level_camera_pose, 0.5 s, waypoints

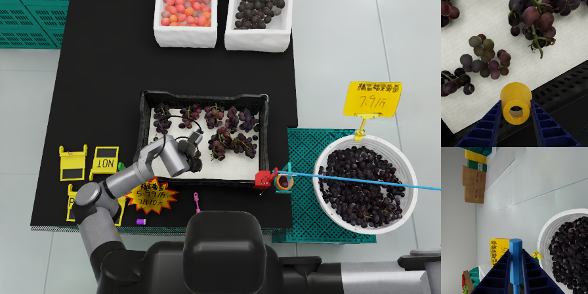R 784 1051 172, 43 49 76, -2 84 -54, 17. L -91 1243 317, 19 96 20, 87 -7 -49, 41. Camera 1394, 1 96 29, 100 -2 0
R696763293543549576498584446017 L477811329519596520587493451041

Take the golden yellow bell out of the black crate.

R696763293543549576498584446000 L489804309531594509545494411024
